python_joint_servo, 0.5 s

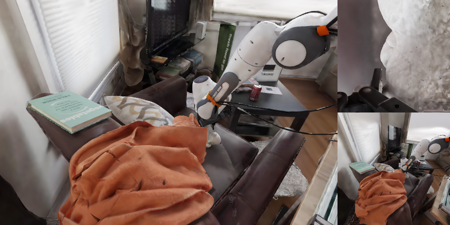R joints 8 75 -11 -83 -1 150 28, 611 -62 63, -11 -21 -97, 39 89 -23, 89. Camera 186 687 784, 56 -58 -59, -69 -72 6
arm.servo_j([0.137, 1.317, -0.185, -1.441, -0.015, 2.616, 0.492])
arm.gripper.move(0.089)

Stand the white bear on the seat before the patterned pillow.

arm.servo_j([0.159, 1.053, -0.181, -1.685, -0.006, 2.613, 0.466])
arm.gripper.move(0.088)
